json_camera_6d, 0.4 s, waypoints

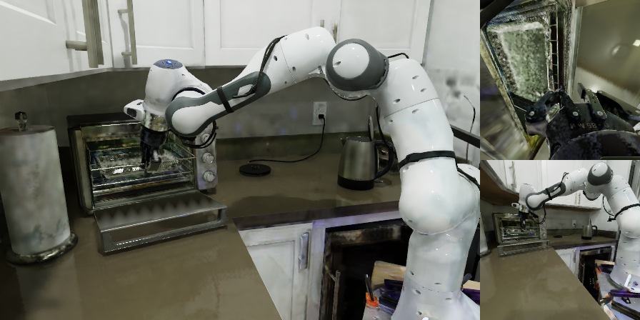R -283 29 1044, -30 78 54, 42 62 -66, 33. Camera 457, 0 -96 -27
{"arm": {"position": [-0.283, 0.029, 1.044], "rotation": [0.857, -0.026, 0.514, 0.417, 0.622, -0.663], "gripper": 0.033}}

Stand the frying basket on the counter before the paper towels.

{"arm": {"position": [-0.267, 0.027, 1.031], "rotation": [0.867, -0.041, 0.497, 0.434, 0.555, -0.710], "gripper": 0.000}}
